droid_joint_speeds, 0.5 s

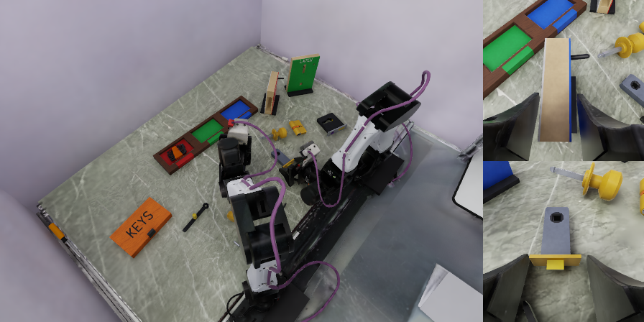R joints 77 106 30 2 78 72, 209 -102 17, 97 -16 -19, -16 -99 0, 71. L joints -33 95 44 30 18 8, 352 17 114, 57 -75 -34, -80 -61 0, 46. Camera -47 446 939, 36 -41 -84, -75 -67 0

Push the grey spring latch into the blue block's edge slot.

[0.00, -0.02, -0.01, -0.01, -0.01, 0.00, 0.86, 0.00, 0.00, 0.00, 0.00, -0.01, 0.00, 1.00]
